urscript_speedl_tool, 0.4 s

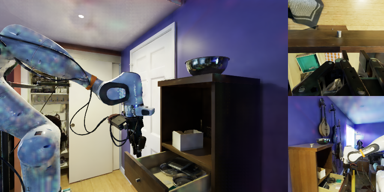R -28 250 610, 8 99 9, -51 -4 86, 25. Camera 513, 0 0 100, 100 -1 0

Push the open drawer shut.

speedl(in_tool([0.033, 0.003, 0.082, 0.03, 0.09, 0.00]), a=5)
rq_move(178)
